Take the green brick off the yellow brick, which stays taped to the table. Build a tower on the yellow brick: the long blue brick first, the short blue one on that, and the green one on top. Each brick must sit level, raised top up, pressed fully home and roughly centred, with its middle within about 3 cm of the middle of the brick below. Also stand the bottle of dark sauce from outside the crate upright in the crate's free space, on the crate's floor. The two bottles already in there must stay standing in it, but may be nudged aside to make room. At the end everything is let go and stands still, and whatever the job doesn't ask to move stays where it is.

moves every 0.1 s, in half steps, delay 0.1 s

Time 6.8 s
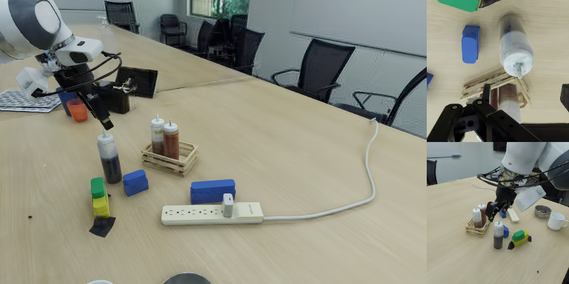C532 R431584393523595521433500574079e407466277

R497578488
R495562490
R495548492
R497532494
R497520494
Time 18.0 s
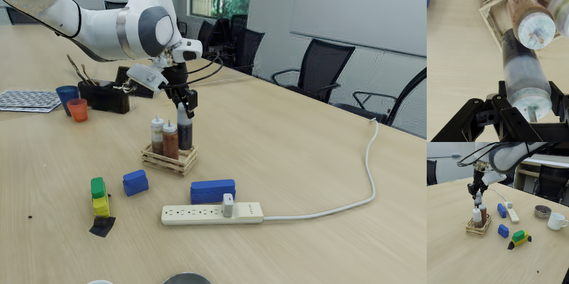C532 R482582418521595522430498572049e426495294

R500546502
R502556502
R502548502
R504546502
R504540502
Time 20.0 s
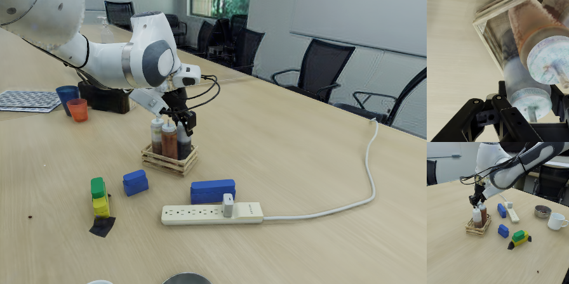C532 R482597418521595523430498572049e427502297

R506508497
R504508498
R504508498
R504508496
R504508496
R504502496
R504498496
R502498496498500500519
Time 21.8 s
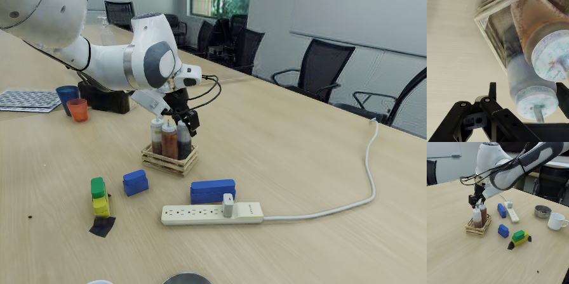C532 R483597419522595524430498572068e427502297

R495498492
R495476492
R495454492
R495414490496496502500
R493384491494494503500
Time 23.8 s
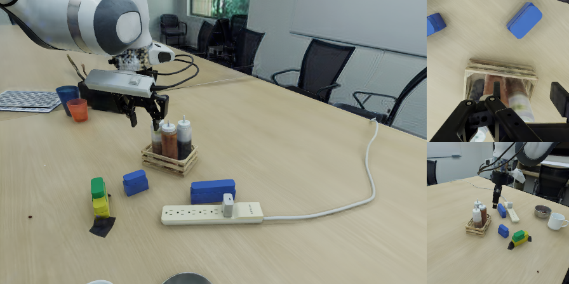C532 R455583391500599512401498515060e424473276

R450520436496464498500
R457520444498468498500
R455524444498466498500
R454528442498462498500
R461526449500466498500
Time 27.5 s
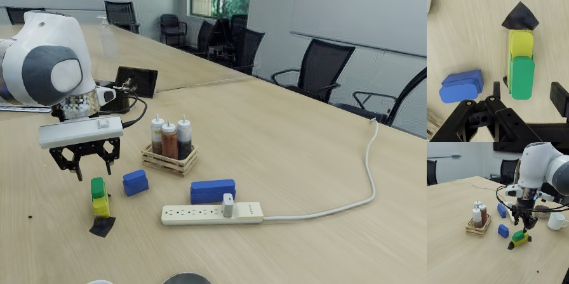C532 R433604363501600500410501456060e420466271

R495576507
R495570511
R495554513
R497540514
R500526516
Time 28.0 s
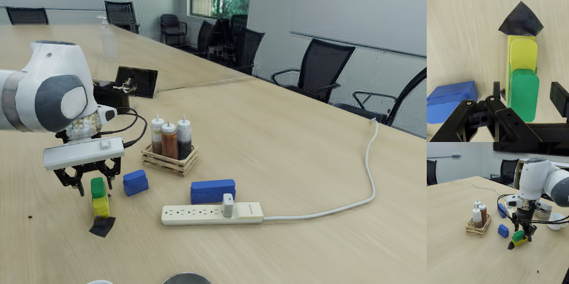C532 R432614362501600500410501456060e422470275

R500518518
R502512518
R500512518
R501512516498502502460
R500512516498502502460
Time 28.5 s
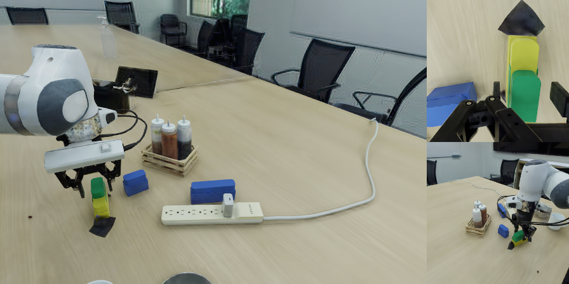C532 R432615363501600501410501456057e423471276

R501512512498502502460
R501510508498502502460
R500506502498502500463
R500504498498500500469
R500504498498500500469
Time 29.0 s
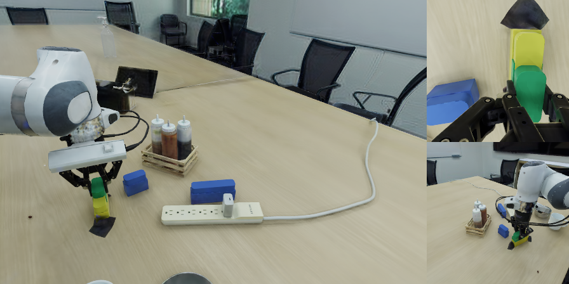C532 R432616364500600501410500457030e424472277

R500504498498500500469
hold
hold
hold
hold
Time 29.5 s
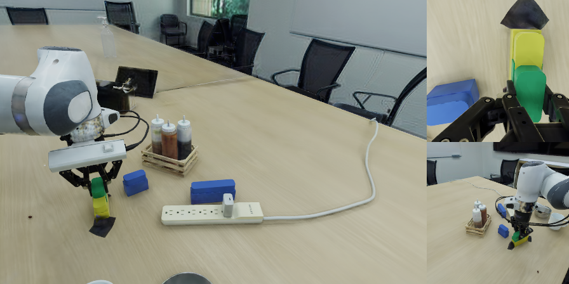C532 R432616364500600500410500457030e424473277

R500494498
R500486498
R500472498
R500458498
R500442498
R500426498
R510410501
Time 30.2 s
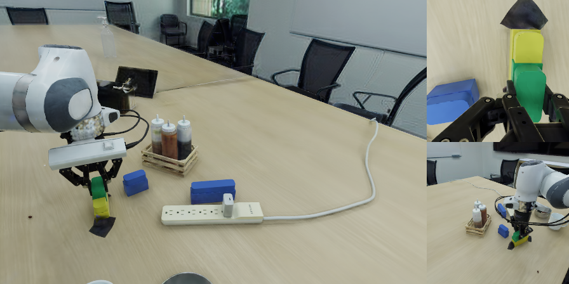C532 R432614364500600499409499458030e423472276

R520400502
R549412507
R571432507
R579454507
R583470510
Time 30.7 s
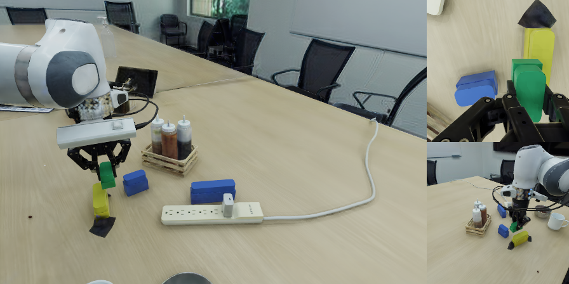C532 R442603367502600500409502459030e423470273

R584480516
R584488522501496506490
R558490519501496506490
R558498521501496506490
R562502522503496506490
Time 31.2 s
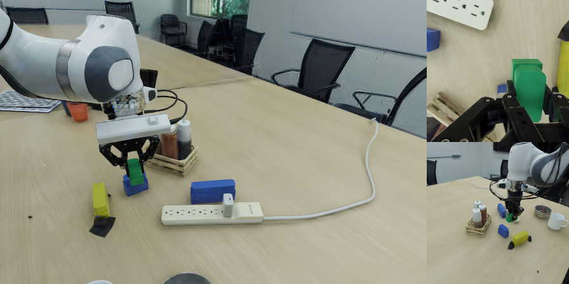C532 R457603370502600499409502459030e429473274

R575506525503496506490
R558502519503496506490
R540526514503496506490
R521548512502496504490
R511562511
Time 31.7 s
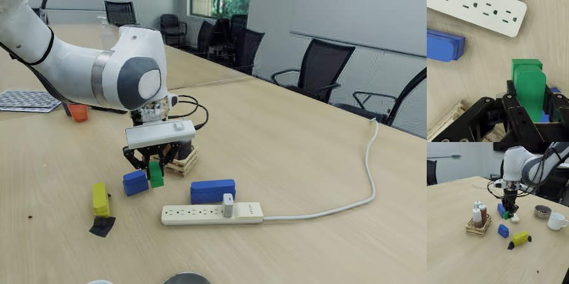C532 R468608372501600499409500459030e434480277

R507548513
R505542516504496502490
R506532518506496499490
R506526518508496499490
R505520516508496497490
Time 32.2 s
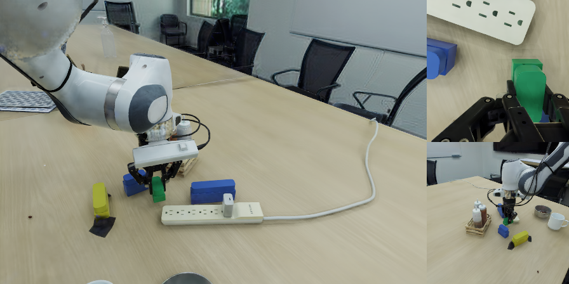C532 R468620371499600497409498459030e437487280

R505516514508496499490
R505508514508498497490
R505504514508498497490
R505502514506498497490
R503502514506498499490
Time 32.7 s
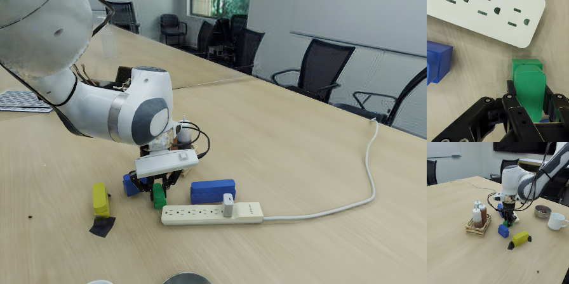C532 R468625372499600497409498458031e438490282

R503506514506498499490
R503506512506498499490
R501506510506498499490
R501506508
R501506508
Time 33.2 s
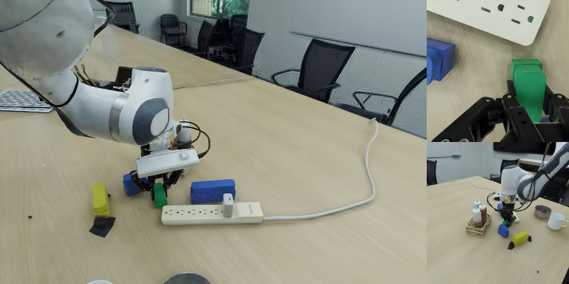C532 R469625372500600497409498458031e438491282

R501504508
R501504508
R499504506
R498504504
R498504502
R498504500
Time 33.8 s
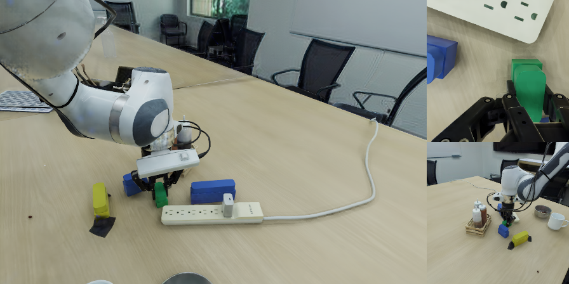C532 R469625373500600499409499458031e438491283

R498504500
R498504500
R498504500
R496504500
R496504500
R496504500
R496504500
R496500500
R496498500
R496498500502498500515
R496498500502498500515
R498498498502498500515
R498494498502498500509
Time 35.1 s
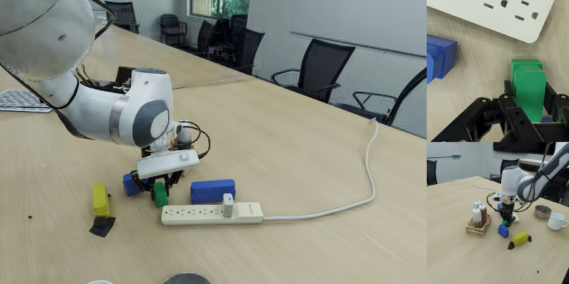C532 R469627373500600499409499458045e438491283

R500486500
R502480500
R502480498
R502482496
R500484496
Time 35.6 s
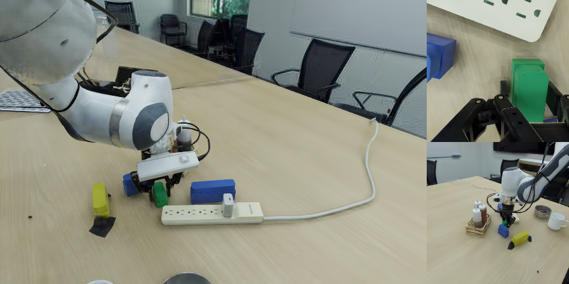C532 R469626374500600500410500457045e438491283

R497490492
R493496491
R493476491498500502506
R495452492498502502506
R500438496498516502505
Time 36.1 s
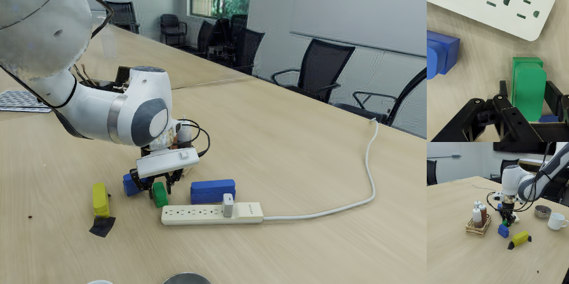C532 R469623374501600501410502457052e437489282

R499434494498532504500
R501442494498546504500
R503452494498552504500
R509464493496556504500
R515470493496558504500
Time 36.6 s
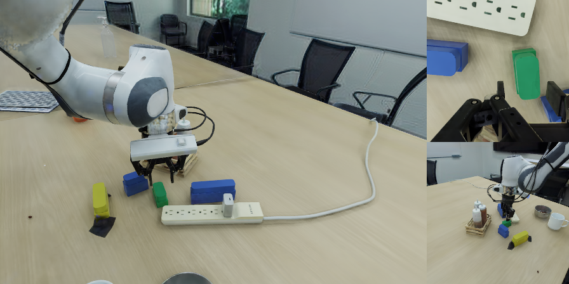C532 R471613374501600502402501478052e434484280

R522474496496560502500
R526476500496560502500
R529480505496560502500
R533482509496560502500
R535488511496560502500
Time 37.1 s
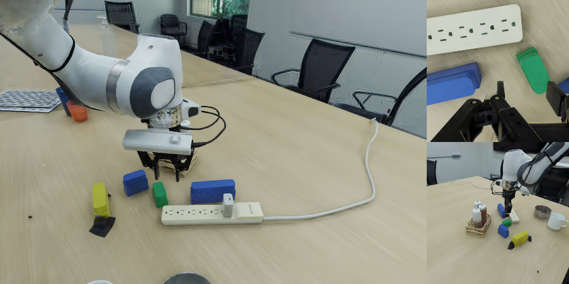C532 R476608373501600501401501513052e433481279

R537492513496560502500
R537494513496558502500
R538498515498558502500
R536502517498558504500
R536506519498560504500
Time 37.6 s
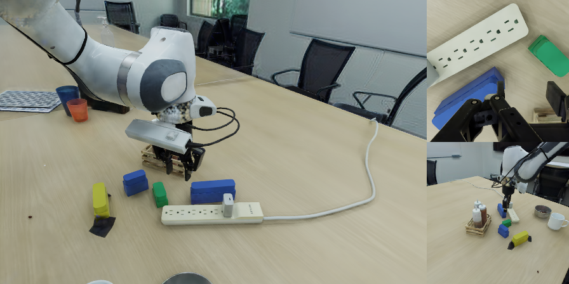C532 R484605372502600501411501546052e432482280

R538510521496560504500
R538514521496560504500
R538516523498558504500
R538518523498558504500
R538518523498558504500
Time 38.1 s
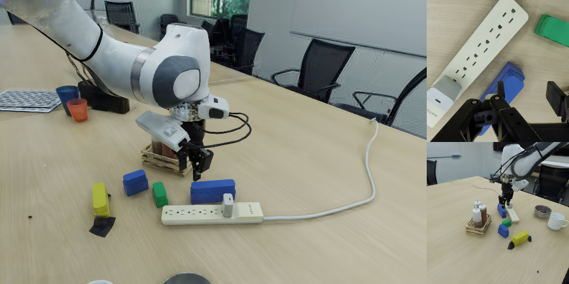C532 R491604373502600501433500574052e433484282

R538518523496558504500
R526518522496542504500
R524518522496540504500
R522520520498538504500
R522518520498538504500
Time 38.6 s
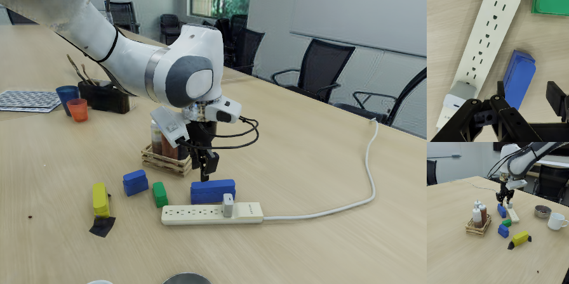C532 R497604374501600501456500590052e434487284

R516518517498528504500
R514518517496526504500
R512518517496526504500
R514518517496528504500
R516520519496530504500
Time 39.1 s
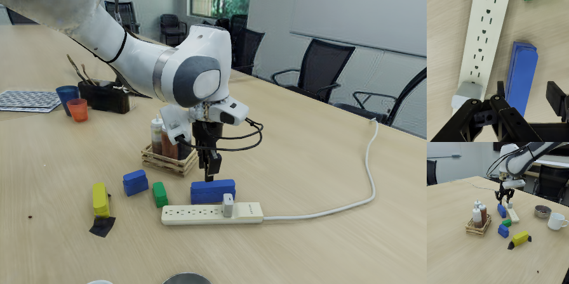C532 R501604374501600501470499595052e434490285

R512520517496524504500
R505520516498516504500
R500520516498510504500
R497520514496508502500
R495518514496506502500
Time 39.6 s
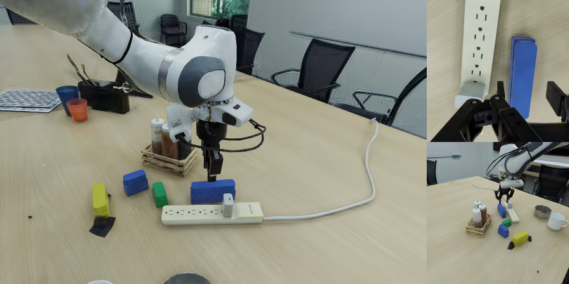C532 R503604374501600501478499598052e435492286

R495518514496506502500
R497516514
R503508512
R507502507
R506496503
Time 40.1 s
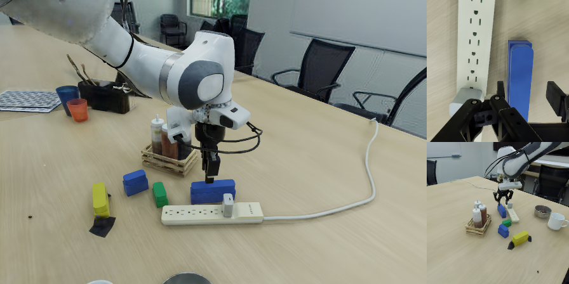C532 R502607376500600499480501598052e435494288

R502494500
R500496498
R498498496
R496498496
R496498496
R496498496
R496498496
R496498496
R496498496
R496498496
R498518496
R498536496
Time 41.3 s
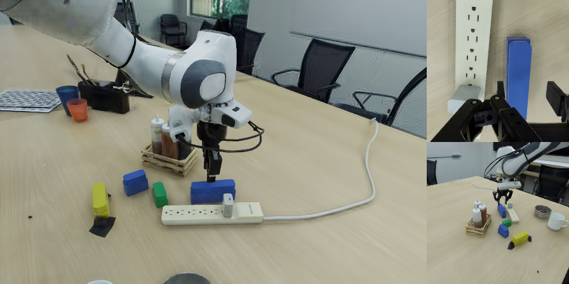C532 R503607376500600499481501598052e435496288

R500556498
R504572502
R509576507
R511576511506498497500
R513564515506498497500
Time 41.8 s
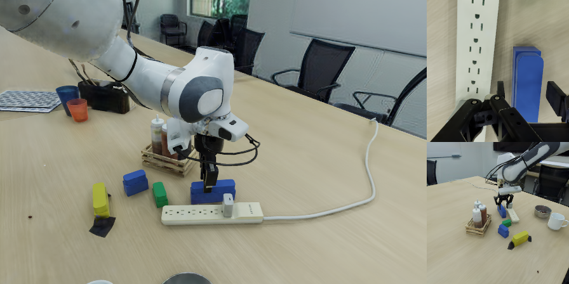C532 R501617374498600497481502598052e436499289

R515552515506498495500
R518538518506498495500
R520528518506498495500
R520518520506498495500
R522514520506498495500
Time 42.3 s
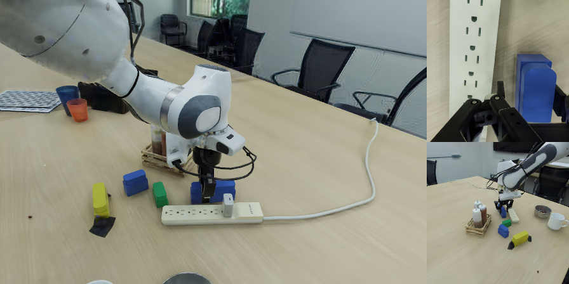C532 R500623373498600497481503598052e437502290

R522510520508498495500
R520510518506498495500
R520510518506498495460
R520512516506498495460
R517512514506498497460
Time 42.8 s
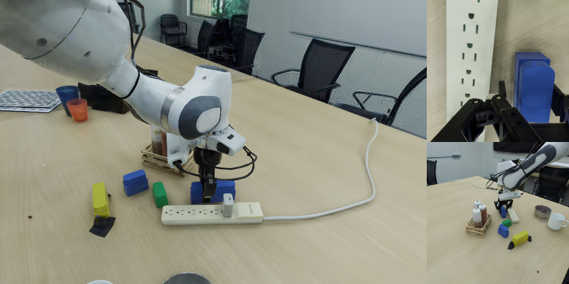C532 R501623375499600498481501598039e437503290

R511510509504498498461
R507508505502498500468
R502506502500500500468
R500506500500500500468
R500506498
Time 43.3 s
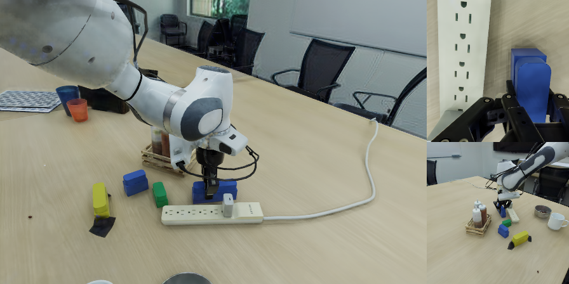C532 R503623376500600500480500598032e437504291

R498506498
R498506498
R498506498
R498482498
R496458498
R486436495500482500490
R473416492500466500490
R455402486500456500490
R436398478498450502490
R423400467496448502490
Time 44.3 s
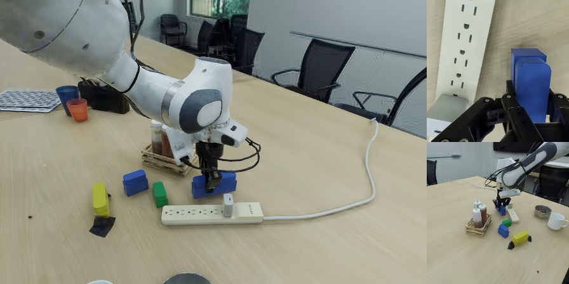C532 R501616378500600502463498593032e436499289

R418406460496446500490
R413414454496444498490
R411420452496444498490
R409426452496444498490
R409432452498444496490
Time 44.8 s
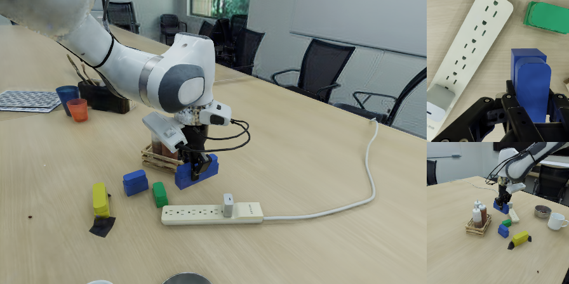C532 R488607376498600501434498575032e432487285

R409438452498444496490
R409444450498444496490
R409450448498444496490
R409454448499444494490
R409458448499444494490
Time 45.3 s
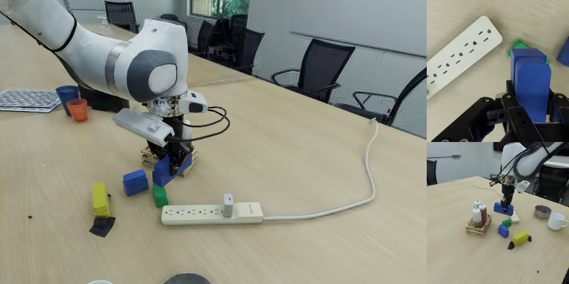C532 R473602373497600501412497548032e427478280

R409462448499444494490
R411466450499444494490
R413468450499444494490
R415474450499444494490
R417478452499444492490
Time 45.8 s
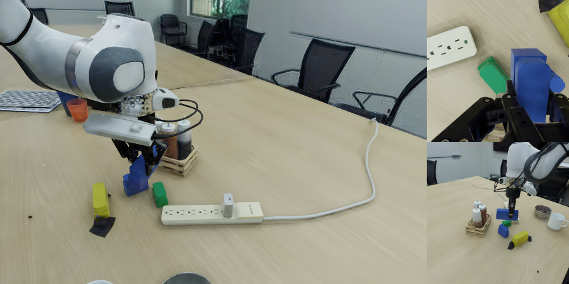C532 R457602369496600501401496515032e423472276

R419486451499442492490
R421490453499442492490
R446486459499460492490
R454488462501464492490
R460490464501464492490
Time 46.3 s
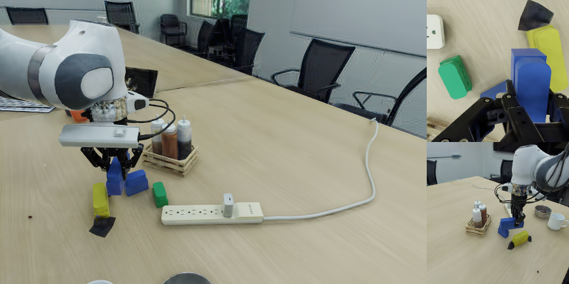C532 R443605366497600500401497486032e421469274

R461490466501464494490
R471486469499474494490
R475484470499478492490
R481484474501478492490
R482484476501480492490
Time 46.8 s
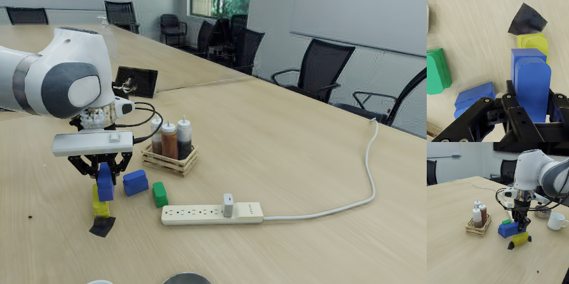C532 R438608364497600500405497470032e420469274

R482484476501482494490
R482484476501482494490
R484486477501482494490
R482488478499482494490
R484488477499486494490
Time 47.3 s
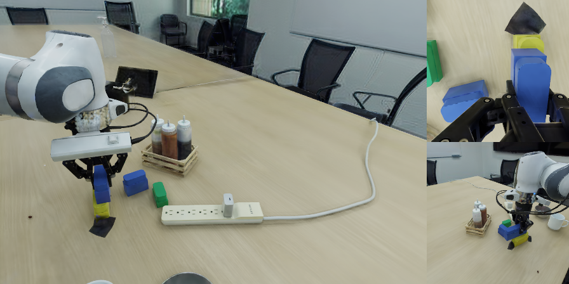C532 R435609363497600500408497461032e420468274

R486488477499490494490
R486488477499494494490
R488488477499494494490
R488488477500496496490
R488488477500496496490
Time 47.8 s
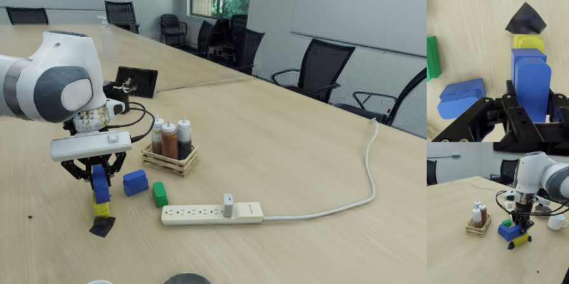C532 R435609363498600500409498458032e419468274

R490488479
R497488484
R503488492
R508488499
R506490503
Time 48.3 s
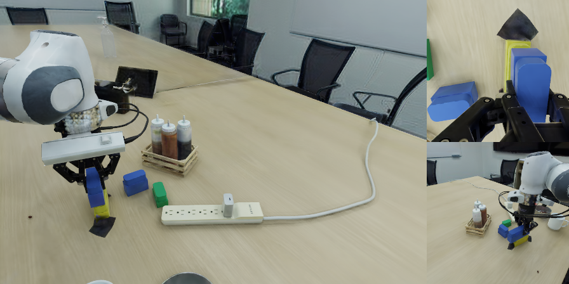C532 R433608360499600500410499456032e418466272

R505494506
R501498506
hold
hold
hold
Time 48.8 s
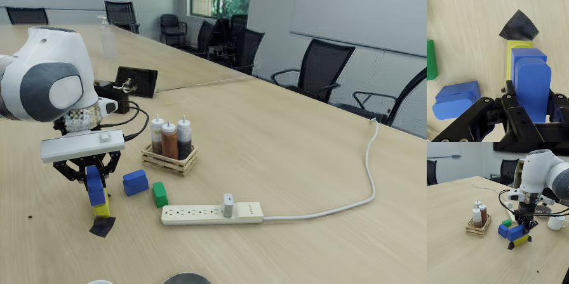C532 R433607360500600500410500457032e418466272

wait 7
R504504502
R506508499502502500490
R506512499
R506518501
R506522503
R506526503
R506530501
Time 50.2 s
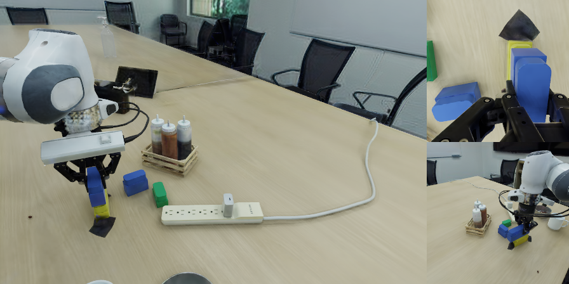C532 R434609360500600500409500458032e419467272

R506530501
R504526502
R502526500
R502528498
R500526498
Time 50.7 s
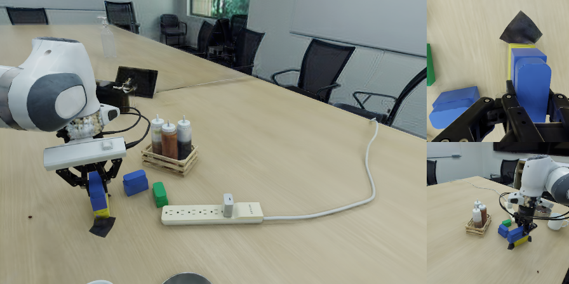C532 R434612360500600500409500458032e420468274

R500526498
R500528498
R500526498
R500520500
R500516500
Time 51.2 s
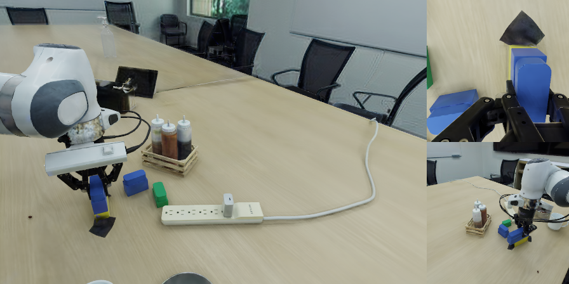C532 R434614360500600501409500458032e421469274

R500516498
R500516498
R500516498
R500516498
R500516498
R500516498
R500516498
R500516498
R500516498
R500514498
R500506498
R500498498
R500498498500502500514
R500498498500502500514
